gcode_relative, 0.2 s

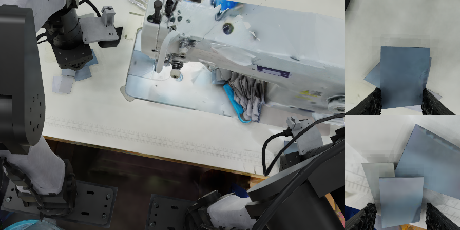R 142 -333 14, 0 -1 -100, 38 -93 1, 49. L 287 182 44, -3 0 -100, -84 -55 2, 39. Camera -3 -2 708, 30 -7 -95, 17 -98 12

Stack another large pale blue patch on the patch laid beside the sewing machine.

T1 G91 G1 X0.0 Y0.0 Z0.0 A0.0 B0.0 C0.0 S47.6
T2 G91 G1 X0.9 Y0.7 Z1.3 A-0.2 B-0.5 C-0.3 S37.1
